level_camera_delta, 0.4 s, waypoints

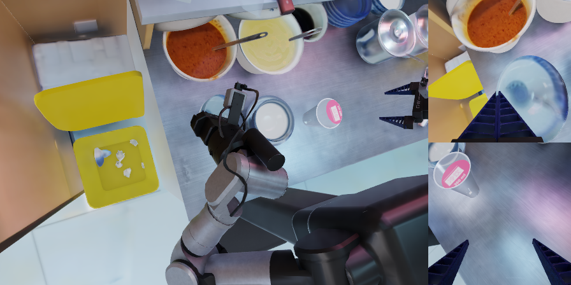R 829 747 192, -57 81 13, 44 17 88, 103. L 189 712 128, -9 80 59, 96 22 -16, 3. Camera 887, 29 96 7, 96 -29 0

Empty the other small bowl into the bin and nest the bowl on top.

R500500500500500500501 L566503508500504476497
